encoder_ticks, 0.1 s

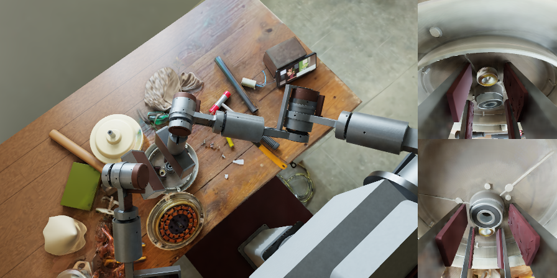R joints 152 -112 -129 -39 34 90 137, 471 96 32, 1 23 -97, -100 8 1, 40. L joints -112 -95 126 -91 -27 101 -124, 476 145 20, -5 -34 -94, 99 -17 0, 31. Camera 206 153 1206, 21 -18 -96, -65 -76 0
3779,775,579,1609,2439,3070,3608,40,769,964,3480,1008,1740,3202,632,31

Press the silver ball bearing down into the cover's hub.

3790,767,582,1620,2440,3071,3610,39,769,964,3480,1008,1740,3202,632,30
